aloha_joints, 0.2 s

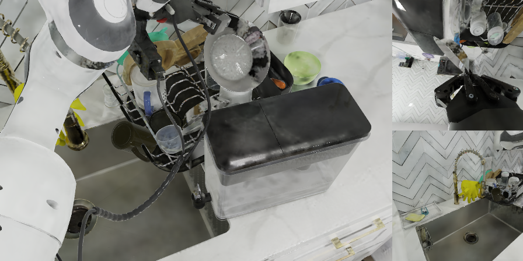R joints 55 35 -44 -60 -27 115 60, 773 210 386, 64 -53 -56, 57 81 -11, 5. Camera 259 7 832, 51 27 -82, 46 -89 -1
[0.961, 0.602, -0.774, -1.044, -0.475, 2.009, 1.039, 0.05]

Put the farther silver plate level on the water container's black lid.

[1.053, 0.502, -0.812, -1.250, -0.641, 2.051, 0.909, 0.00]
